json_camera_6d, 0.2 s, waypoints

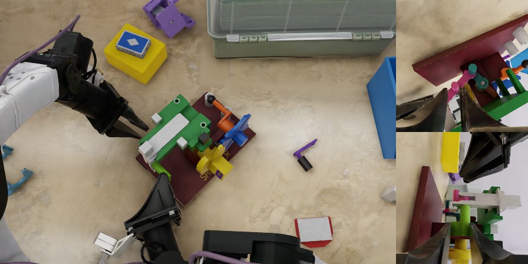R -72 96 810, -34 -86 37, -8 -37 -93, 26. L -119 -5 843, 56 31 76, 63 -77 -15, 19. Camera 849, -1 -37 -93
{"right": {"position": [-0.072, 0.096, 0.810], "rotation": [-0.936, 0.348, -0.059, -0.078, -0.367, -0.927], "gripper": 0.026}, "left": {"position": [-0.119, -0.005, 0.843], "rotation": [-0.538, -0.564, 0.626, 0.626, -0.765, -0.152], "gripper": 0.019}}

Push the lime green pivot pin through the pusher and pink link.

{"right": {"position": [-0.071, 0.101, 0.813], "rotation": [-0.931, 0.362, -0.046, -0.100, -0.373, -0.922], "gripper": 0.000}, "left": {"position": [-0.143, -0.011, 0.836], "rotation": [-0.479, -0.635, 0.606, 0.672, -0.710, -0.211], "gripper": 0.019}}
